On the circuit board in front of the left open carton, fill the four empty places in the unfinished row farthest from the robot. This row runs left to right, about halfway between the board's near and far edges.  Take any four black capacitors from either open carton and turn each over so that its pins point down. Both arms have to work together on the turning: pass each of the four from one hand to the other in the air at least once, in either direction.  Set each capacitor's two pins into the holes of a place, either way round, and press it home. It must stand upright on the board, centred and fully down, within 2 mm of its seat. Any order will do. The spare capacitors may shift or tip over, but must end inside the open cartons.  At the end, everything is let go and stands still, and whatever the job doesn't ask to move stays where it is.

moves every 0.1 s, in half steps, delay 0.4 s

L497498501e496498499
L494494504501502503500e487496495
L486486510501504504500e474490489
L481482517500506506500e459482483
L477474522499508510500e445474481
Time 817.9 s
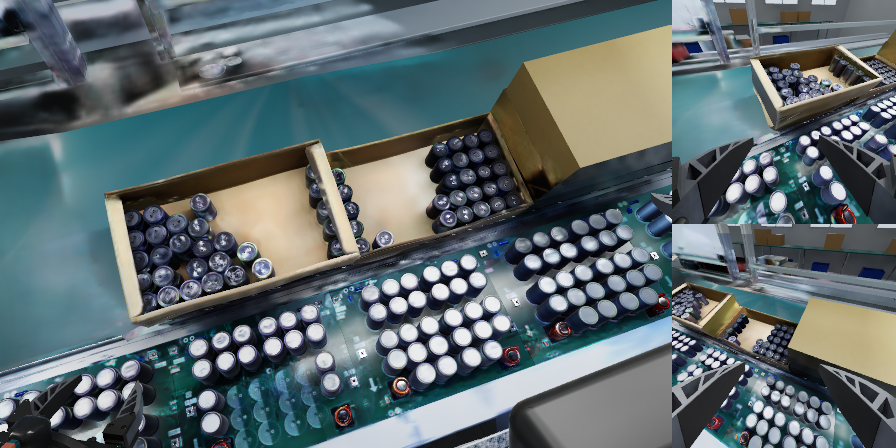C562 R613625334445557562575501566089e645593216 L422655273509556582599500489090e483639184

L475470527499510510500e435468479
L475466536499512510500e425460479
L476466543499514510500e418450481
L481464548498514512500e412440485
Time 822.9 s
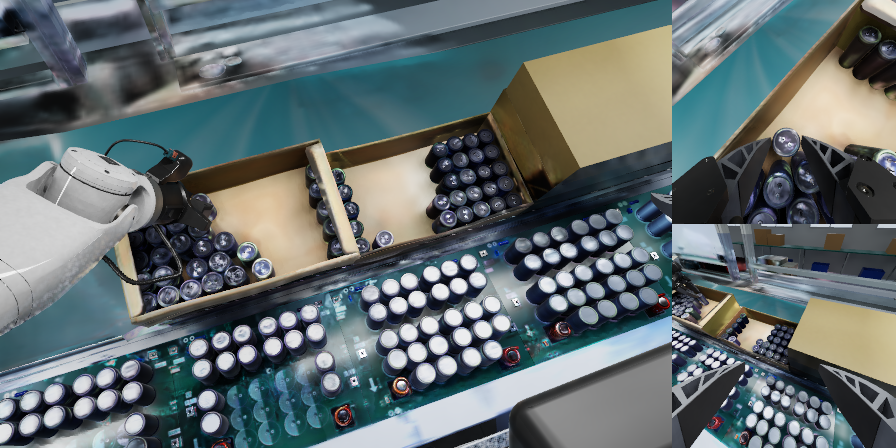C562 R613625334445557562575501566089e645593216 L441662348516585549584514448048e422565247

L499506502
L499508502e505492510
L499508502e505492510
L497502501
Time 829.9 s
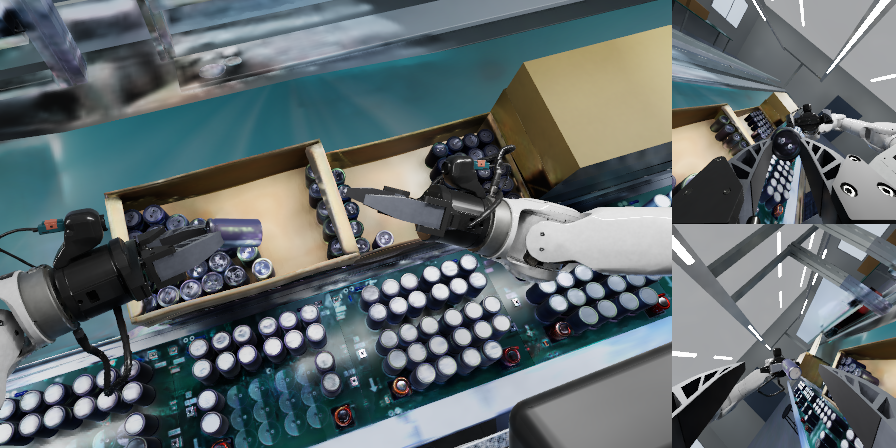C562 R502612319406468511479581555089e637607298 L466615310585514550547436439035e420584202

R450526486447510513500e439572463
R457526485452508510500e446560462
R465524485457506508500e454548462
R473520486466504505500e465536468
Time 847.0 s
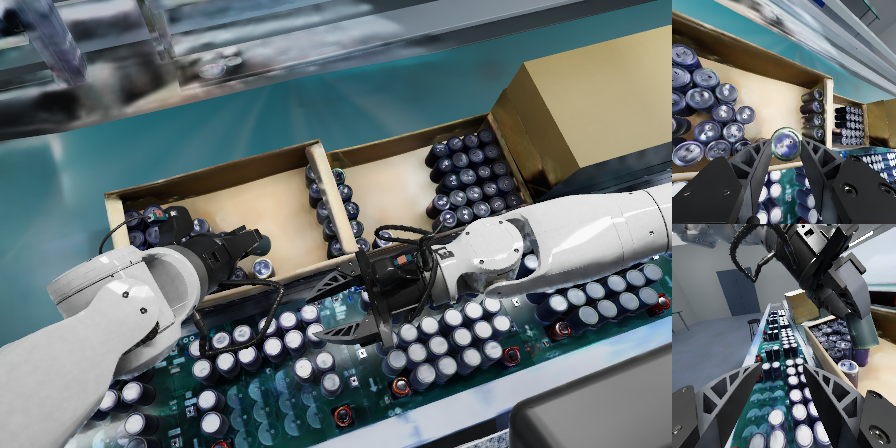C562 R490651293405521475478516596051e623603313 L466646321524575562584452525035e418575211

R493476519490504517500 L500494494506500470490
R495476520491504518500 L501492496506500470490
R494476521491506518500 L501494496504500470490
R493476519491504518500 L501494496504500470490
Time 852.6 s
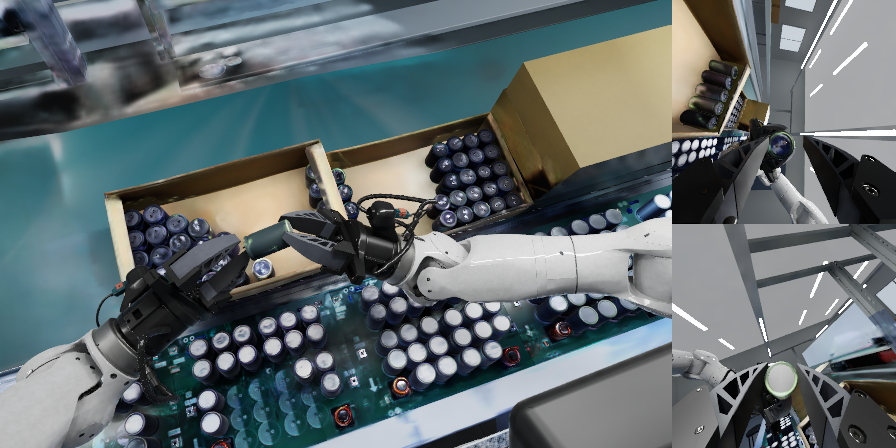C562 R481626315415448503477543587035e609628304 L469629312573489568484401502052e417577214

R496522482510496484490 L490512509506512525500
R496520482510496484490 L490512509506512525500
R497520480510494484490 L492510510506510525500
R498520482510494484490 L492512510506510525500
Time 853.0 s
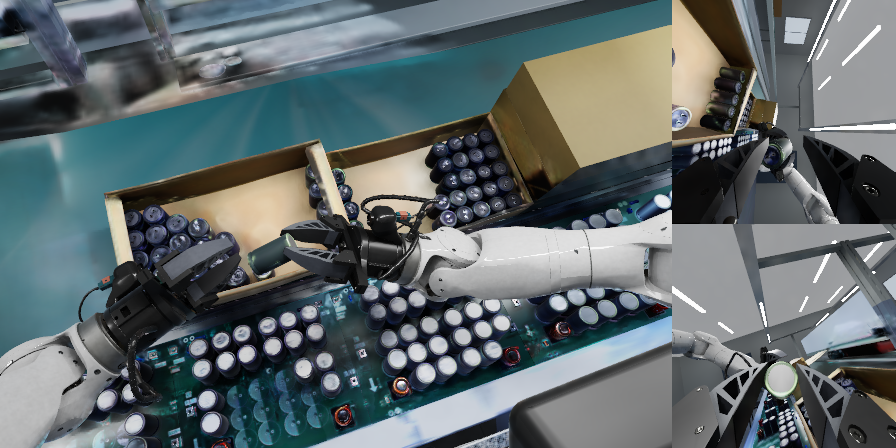C562 R481630312409458496479539590035e613625305 L466632311576496565494400501052e417577215

R496520482510494484490 L492510512506510525500
R496520482510496483490 L493510513506512525500
R496520482510496484490 L494510511506512524500
R497518480510494484490 L494510511504510525500
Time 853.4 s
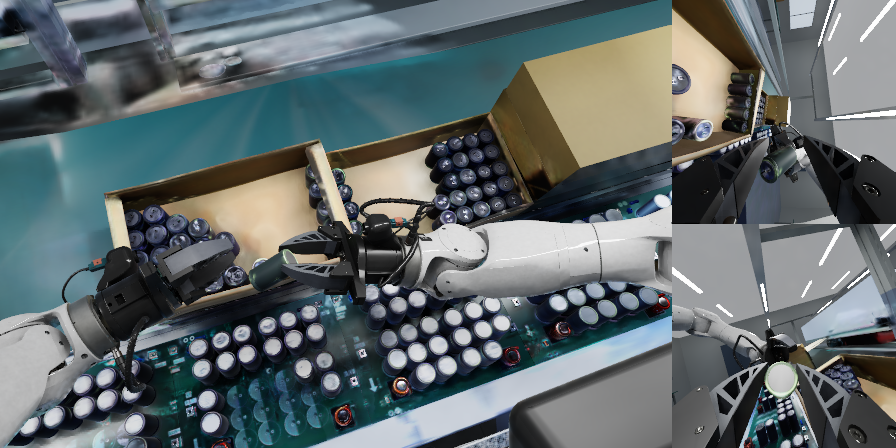C562 R480636308405472490480534592035e615622307 L464635313581510558514401497052e417574218

R496520482510494484490 L494512511504510525500
R496518482510496484490 L494508511506512524500
R496522482510496484490 L494512511506512525500
R497518480510494484490 L494512511506510525500
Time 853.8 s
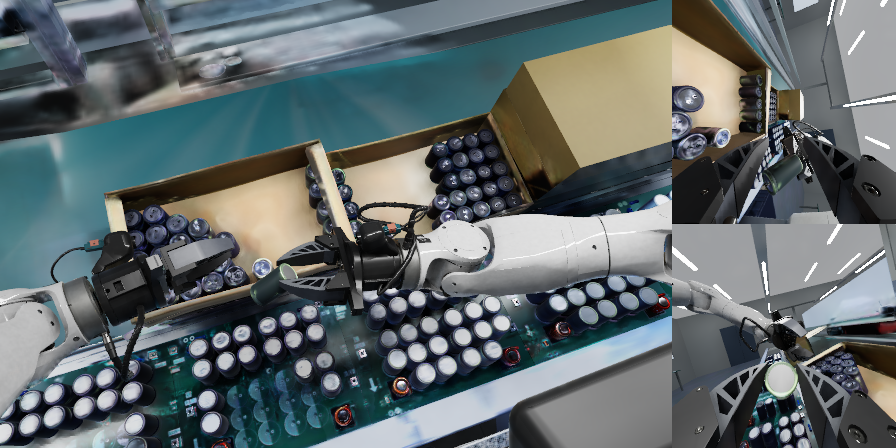C562 R479640304402485485481530594035e616619308 L463638315583523551531405492052e417571222

R496520482510494484490 L494510511506510525500
R497518480510494484490 L496510511504512525500
R497520480510494484490 L498508512505512523495
R495516479510494484490 L494510511506512525495
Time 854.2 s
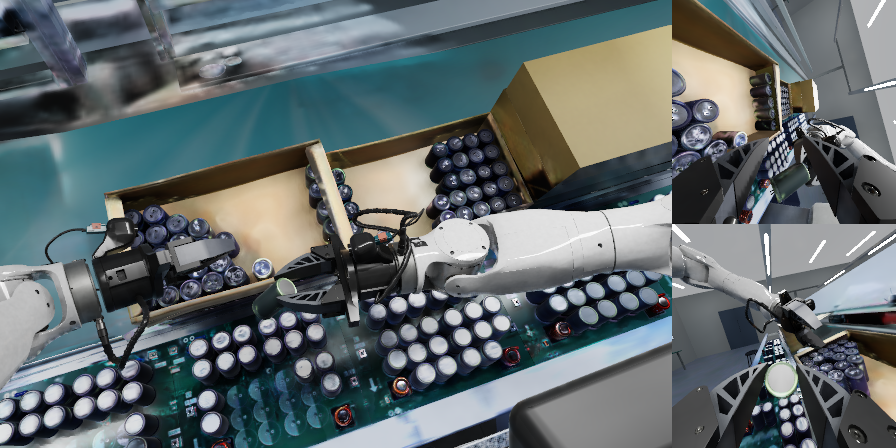C562 R478645300402498481481525595035e616617310 L462641316581536546547413486052e418568225

R495518479510496484490 L492510510506512525500
R495518479511494487490 L496508511506512524500
R495520477510494484490 L499510510505512523500
R495520479510494484490 L499512508504512525500
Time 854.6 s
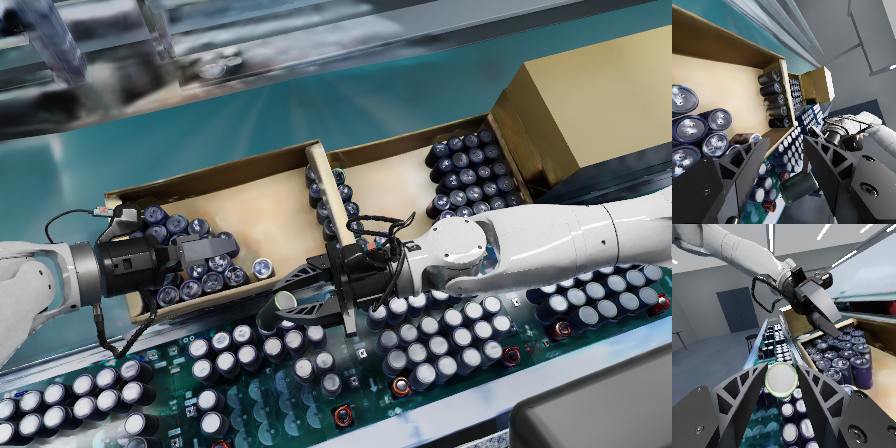C562 R478650297403512478480520596035e615615312 L460644318577549541560423480049e419565228

R494516476509494486490 L499510510506512525500
R495518479510494484490 L497508509506512524500
R495518477510494484490 L497510509505512523500
R495518479510494484490 L499510510504512525500
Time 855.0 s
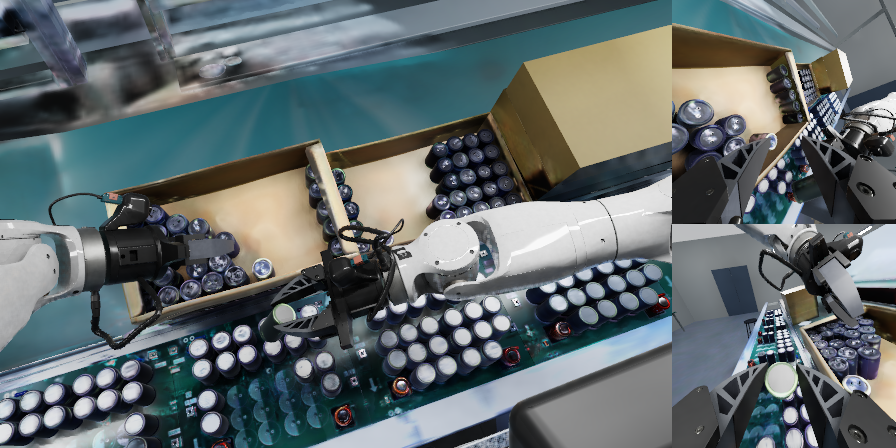C562 R477654294406524476480516597035e613613314 L459647319571560537570433473048e419562231

R495520479510494484490 L499510510506512525500
R492518480509494486490 L499510510506512524500
R493518478509494486490 L497510509505512523500
R495520479510494484490 L499510510504512525500
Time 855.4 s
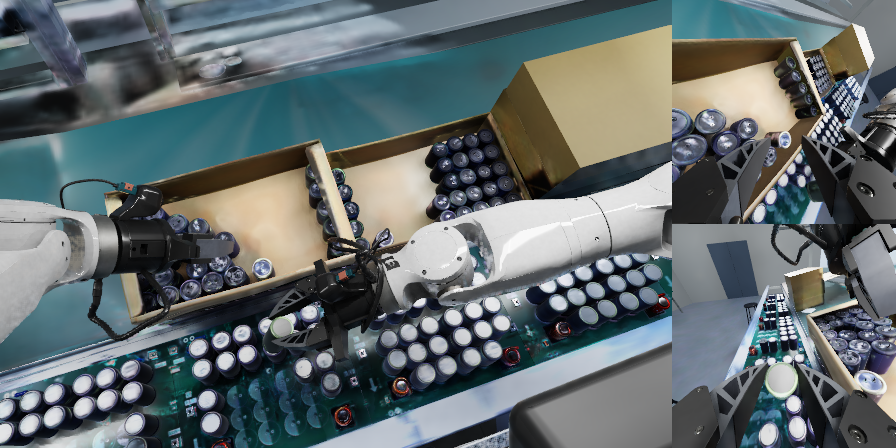C562 R476659290410536475478512597035e609612316 L457650321562571534578448466048e421558234

R495520479509494486490 L499510510505512523500
R494516481508496488490 L500508506505512521500
R496512486505498491490 L501506504504508514500
R496510486503496492490 L502504505502508513500
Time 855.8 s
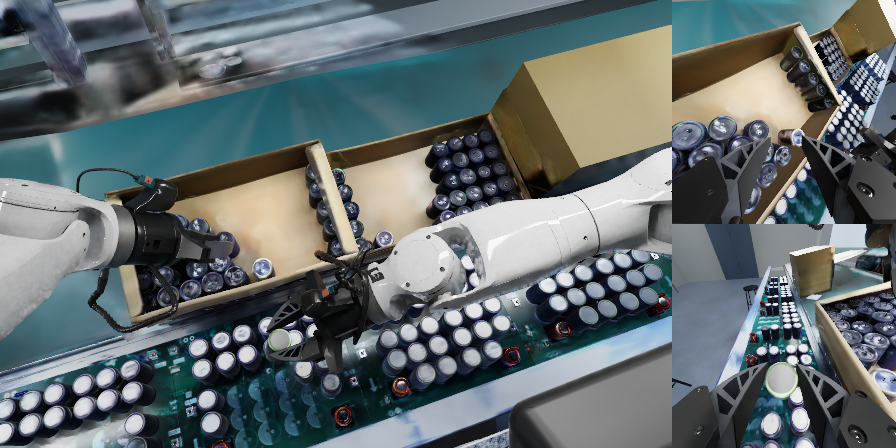C562 R475664286417550475475507597035e604611318 L456653323549581531583466457048e423555237

R498514489505496491490 L498508506503508516500
R497514490505496491490 L501506504503508516500
R498508493 L501502503501506509500
R498508495501500496490 L501502504502506507500
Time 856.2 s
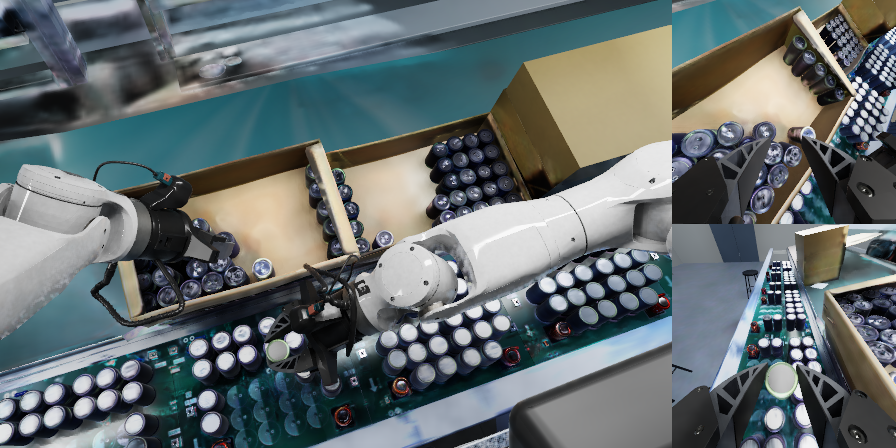C562 R475667283422558476473504596035e599611319 L455655325540586530584478451048e424552240

R498512493504500495490 L498504506503506510500
R497514490504498495490 L499506504502506511500
R499512491502498494490 L502506501500506511500
R499510496 L504504501502504507500
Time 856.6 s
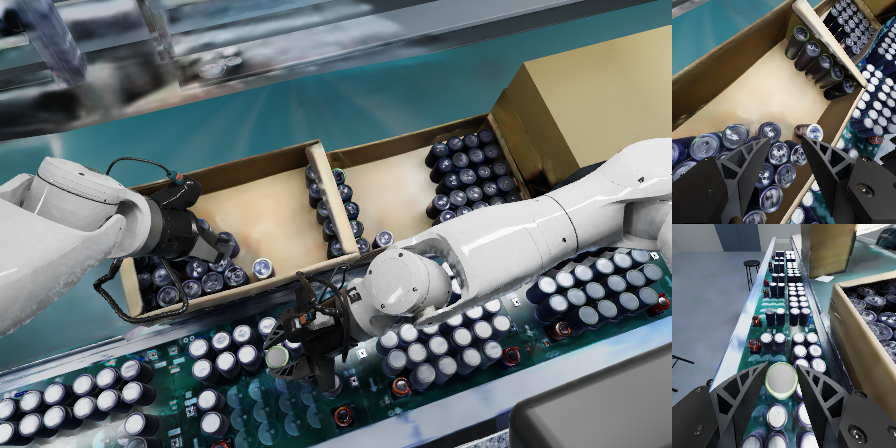C562 R474669282425562476471502596035e595611320 L454656325534589530583486447048e426550242

R498508495501498496490 L501504503501504509500e501502504
R499510496 L501506504502506511500
R499506496501498496490 L503508503503506510500
R499506497 L502508501501506509500
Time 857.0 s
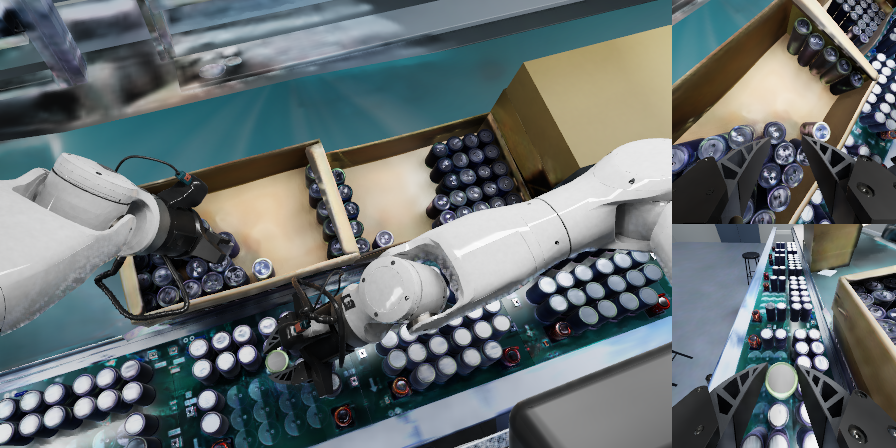C562 R474672280428565477471501596035e593611320 L453658326528591530582493444048e427549243

R497506497501500498490 L501506503501506509500
R499508497501500496490 L501506503501504509500
R501508496 L503506499500504506500
R499506496 L503506499500504506500
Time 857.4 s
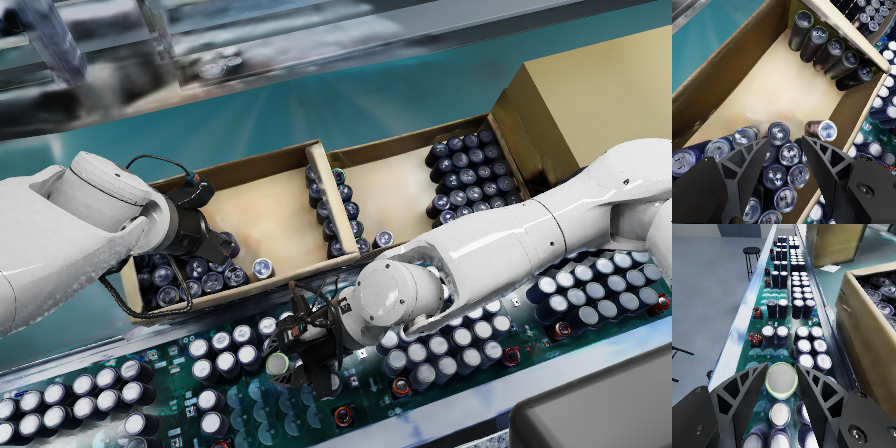C562 R474673280430567477470501595035e592611320 L453659327522593531581500441048e427549244

R499508497 L502506501501504509500
R499508496501500498490 L502508501501506509500
R499506496 L502506501500506506500
R499506496 L502506501502504507500
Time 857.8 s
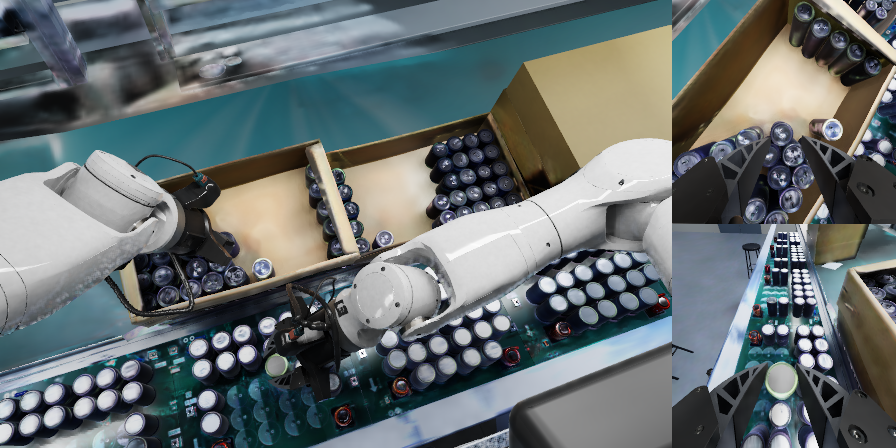C562 R474674279431569477469501595035e590611320 L452659328517593531579506439048e428548246

R501508498 L501506503501504509500
R501510498 L502508501501506509500
R499508497 L502506501502504507500
R499504496 L505504498
